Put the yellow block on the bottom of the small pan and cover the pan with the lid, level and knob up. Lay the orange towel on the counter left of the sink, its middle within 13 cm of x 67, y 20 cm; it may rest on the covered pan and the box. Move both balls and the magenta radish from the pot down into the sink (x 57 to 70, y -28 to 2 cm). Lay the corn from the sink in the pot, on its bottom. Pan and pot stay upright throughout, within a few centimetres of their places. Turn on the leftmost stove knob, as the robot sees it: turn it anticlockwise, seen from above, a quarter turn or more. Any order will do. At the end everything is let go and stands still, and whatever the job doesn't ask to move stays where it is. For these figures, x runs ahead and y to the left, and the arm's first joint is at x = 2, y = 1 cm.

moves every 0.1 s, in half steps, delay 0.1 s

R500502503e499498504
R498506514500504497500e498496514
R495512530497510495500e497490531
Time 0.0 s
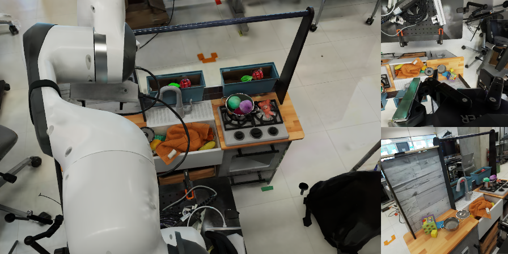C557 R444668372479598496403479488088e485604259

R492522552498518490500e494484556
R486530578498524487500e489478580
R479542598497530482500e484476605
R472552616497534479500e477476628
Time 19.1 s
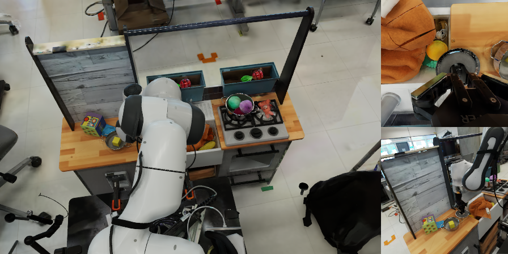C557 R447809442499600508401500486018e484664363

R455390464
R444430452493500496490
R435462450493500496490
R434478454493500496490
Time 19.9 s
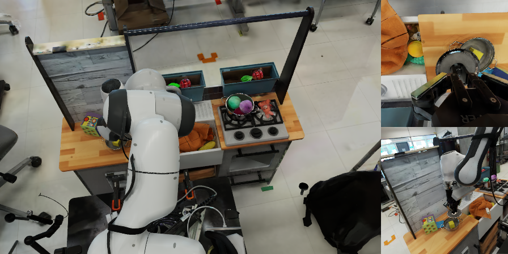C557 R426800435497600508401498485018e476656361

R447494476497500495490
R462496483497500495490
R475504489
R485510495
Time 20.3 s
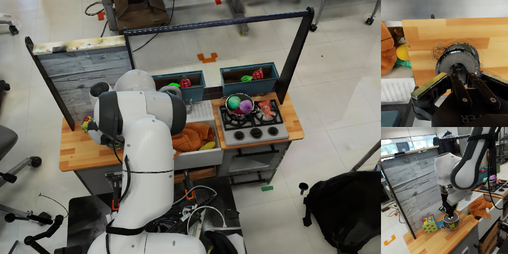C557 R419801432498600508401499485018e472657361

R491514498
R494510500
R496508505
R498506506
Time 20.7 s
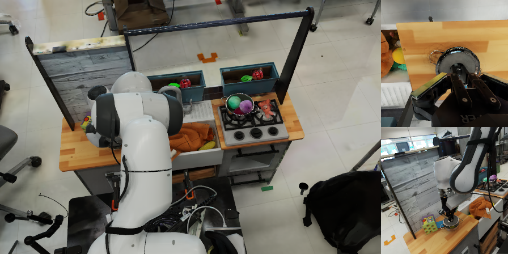C557 R418804431498600507401499486018e470658361

R498506506
R498506506
R498506506
R496502507
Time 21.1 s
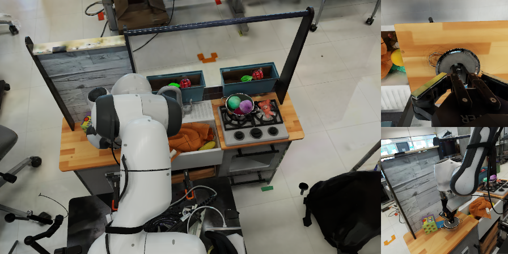C557 R418807430499600506401500486018e470660361

R495496509
R495494509
R495494506
R495494506
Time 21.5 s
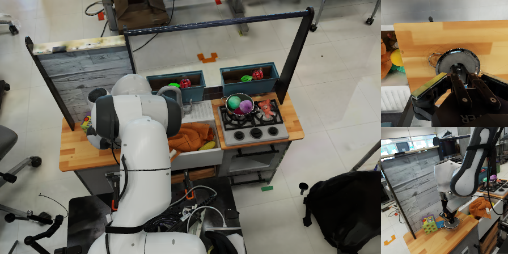C557 R418807431499600506401500486018e469661362

R496494505
R497494503
R500494503
R503496500
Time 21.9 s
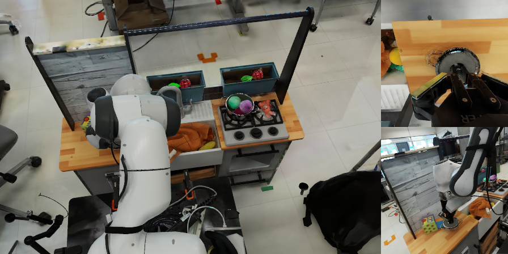C557 R417807431499600507401500485018e469661362

R503496500
R504498498
R504498498
R503498497
R503498497
R503498497
R503498497
R503498497
R501496498
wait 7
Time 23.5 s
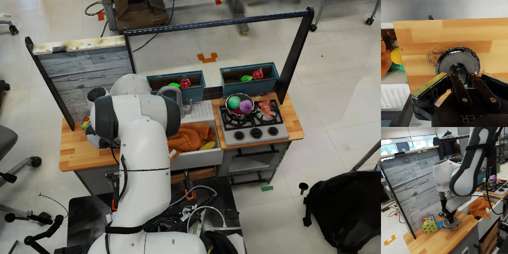C557 R418806432500600507401501486018e469661362

hold
hold
R498500496
R498500496499500502520
R498500496499500502520
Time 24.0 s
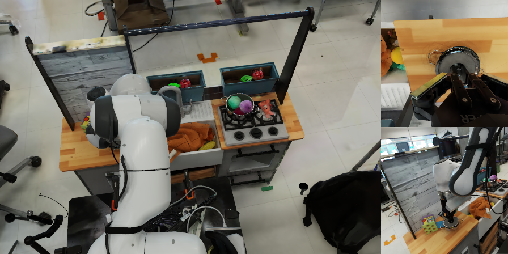C557 R418806432500600507401501486018e469661361

R498500496499500502520
R500502497499500502512
hold
hold
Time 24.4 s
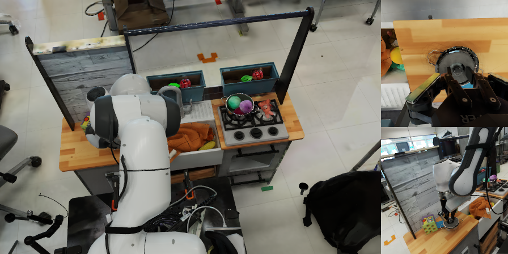C557 R418806431500600507401501485038e469661361

hold
hold
hold
hold
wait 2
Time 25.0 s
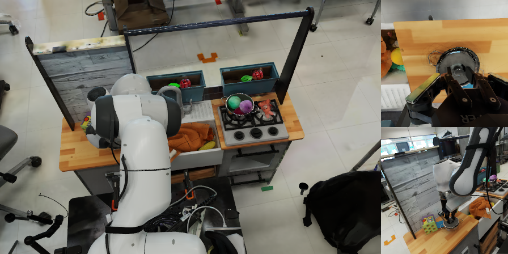C557 R418806431499600507401500486038e469660361

R500468494
R501434490
R518420489500490500500
R536416486500478497500
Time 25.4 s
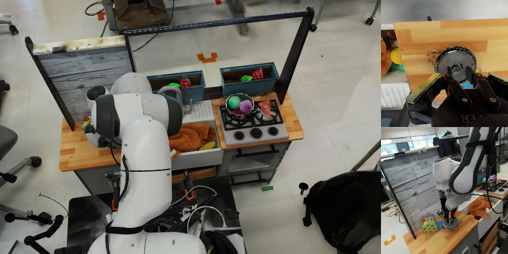C557 R418800431498600507401499483038e472656360

R550436485500466494500
R556458485498460496500
R559480487500452497506
R560492491500448497506
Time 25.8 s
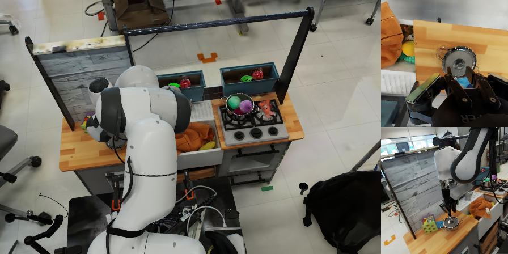C557 R425794430498600505407500464041e478650358

R562496495501446496507
R562496501503446497500
R561496503503446497500
R561496503503444497500
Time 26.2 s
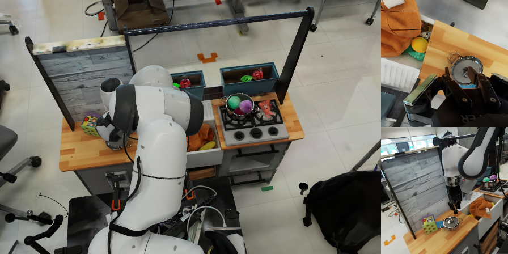C557 R435794429497600504420500441046e486649358

R561496503503444497505
R560496504503444497505
R560498504503444497506
R559498506503444497500
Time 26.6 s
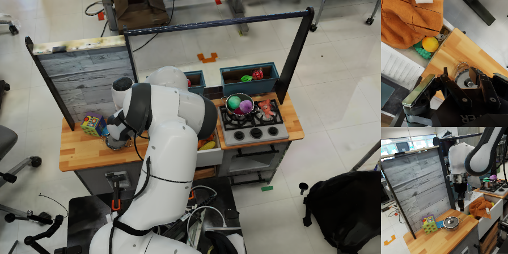C557 R443793429497600503436500423051e492649357

R559500506503446497500
R557502507503446497500
R557504507503446497505
R556504509503444497505
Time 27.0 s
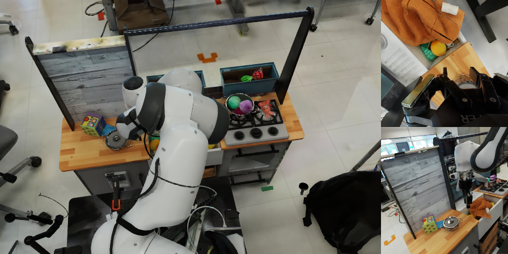C557 R454793428498600502463501407056e500649355

R556506509503444500506
R555508510503446500500
R556508511503446500500
R556510511503446500500
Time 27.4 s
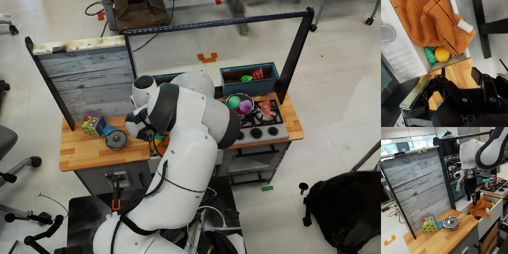C557 R463793428498600501490501400060e506649353

R553510512503446500505
R553510512503446500505
R553510512503446500506
R555510513503446500500
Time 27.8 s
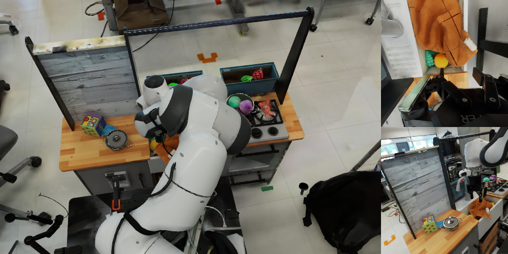C557 R471793428499600500514500401065e512649351

R554510514503446500500
R555510516503446500500
R555510516503446500505
R555512519503446500505
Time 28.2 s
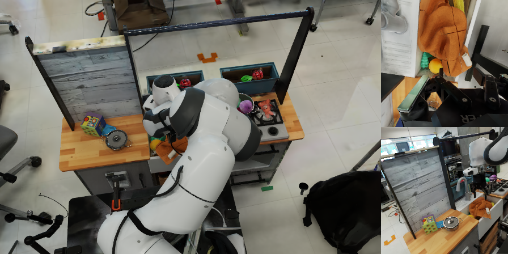C557 R480793427499600499541499409069e517650348

R538512520504462501500
R534516522504462501500
R530518523503462500500
R526518525503468500500
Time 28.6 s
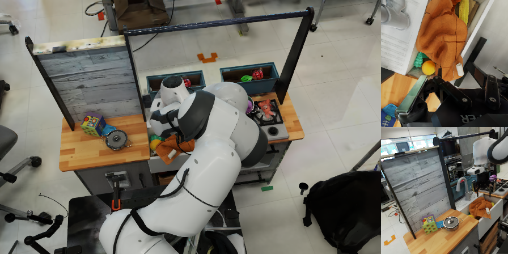C557 R487793426500600498561499421073e521651346

R520524525504478501500
R515528526504486501500
R510532525504492501500
R510532525504494501500
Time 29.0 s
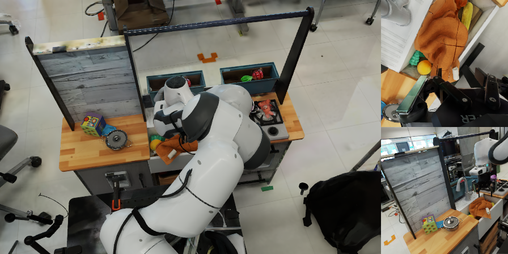C557 R489795426500600498567499425073e522653346

R510534525506496500500
R513534525506496500500
R514532523
R513526525
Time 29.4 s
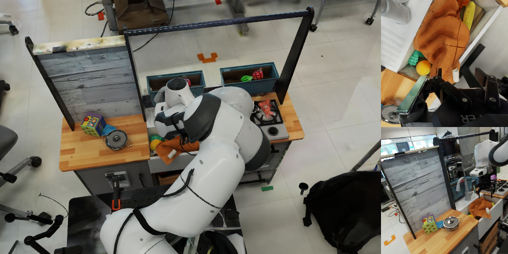C557 R489797426499600498568499427073e523655347

R510522525
R510518525
R510516525
R509516523
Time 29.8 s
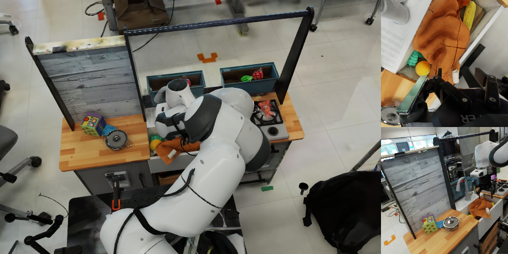C557 R490798427499600498568499427073e523656347

R506516521
R503514515
R498508511
R496502507
